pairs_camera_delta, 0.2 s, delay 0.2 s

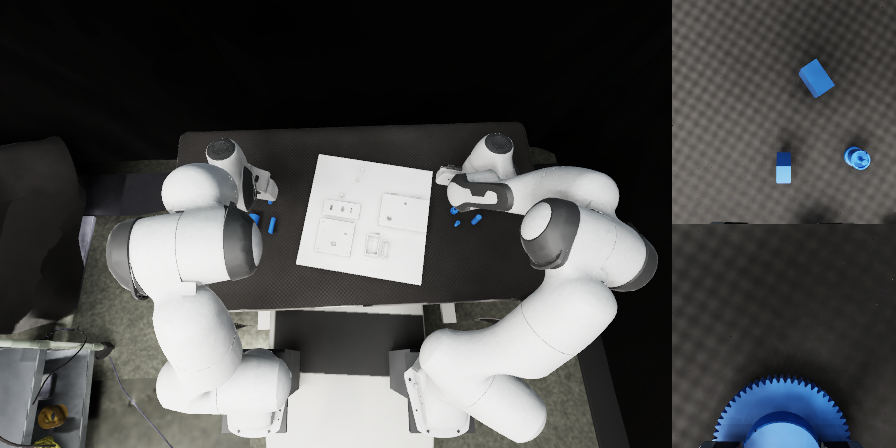R 410 -113 1246, 0 32 95, 98 17 -6, 32. L -271 -86 1187, 1 32 95, 98 17 -7, 28. Camera 1173, 0 -32 -95

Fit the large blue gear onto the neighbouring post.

R: position x=-24 y=-15 z=-35 rotation rx=-0.2 ry=-0.4 rz=-0.4 grip=-32 | L: position x=+0 y=+0 z=+0 grip=+1
